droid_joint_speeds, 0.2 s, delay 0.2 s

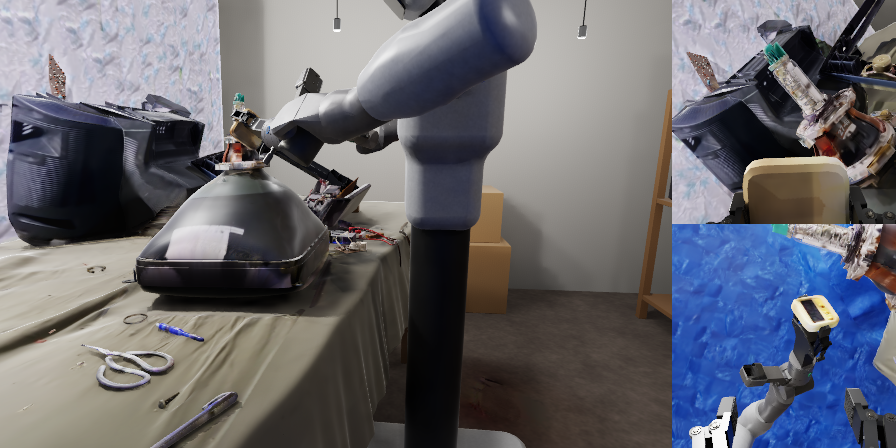R joints -58 58 38 -125 121 43 39, 294 -181 372, 42 89 16, 30 3 -95, 71. L joints -50 89 76 -131 -32 -23 6, 384 99 355, 58 -81 5, -63 -48 -61, 65. Camera 102 1006 359, 12 -97 -21, -99 -12 0

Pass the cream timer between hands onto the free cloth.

[0.00, 0.00, 0.00, 0.00, 0.00, 0.00, 0.00, 0.00, 0.28, -0.01, -0.27, 0.03, -0.03, -0.05, -0.03, 0.67]
